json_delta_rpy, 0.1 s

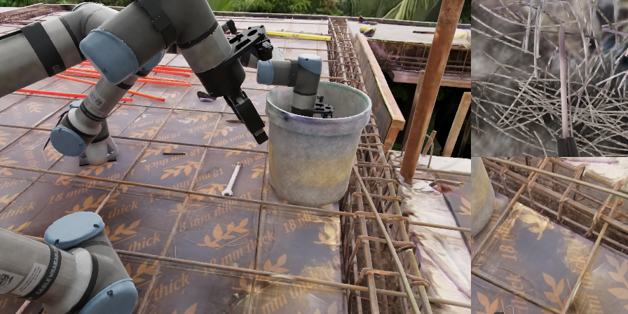R 377 -402 416, 48 1 -88, 0 -100 -1, 88. L 672 -42 116, -5 2 -100, -44 -90 0, 3. Camera 156 -966 728, 26 81 -52, 95 -31 0

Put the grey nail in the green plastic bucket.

{"left": {"position": {"x": 0.1, "y": 0.8, "z": -1.9}, "grip": 0.00}}
